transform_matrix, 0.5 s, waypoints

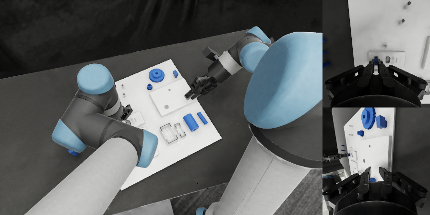R 509 -231 44, -14 73 -67, 13 -66 -74, 26. L 473 55 51, 1 0 -100, 18 -98 0, 9. Camera 161 -8 774, 41 -13 -90, -28 -96 0
right matrix: 0.982 0.128 -0.137 0.509 0.187 -0.656 0.731 -0.231 0.004 -0.744 -0.668 0.044; gripper: 0.026
left matrix: 0.983 0.182 0.006 0.473 0.182 -0.983 -0.002 0.055 0.005 0.003 -1.000 0.051; gripper: 0.009

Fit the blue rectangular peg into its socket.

right matrix: 0.982 0.129 -0.136 0.509 0.188 -0.656 0.731 -0.231 0.005 -0.744 -0.669 0.044
left matrix: 0.983 0.181 0.005 0.473 0.181 -0.983 -0.002 0.054 0.005 0.003 -1.000 0.047; gripper: 0.000
